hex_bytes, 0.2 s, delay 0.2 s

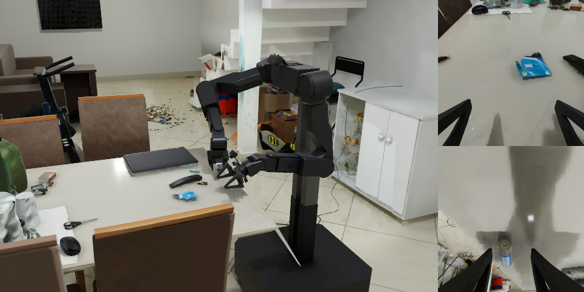R -8 795 1859, -4 94 34, -99 0 -11, 45. L 17 731 1569, -87 40 -28, -31 0 95, 99. Camera 813, 0 34 94, 100 0 0

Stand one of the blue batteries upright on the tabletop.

8008057FD7F8800806FFF80080080080080080001B
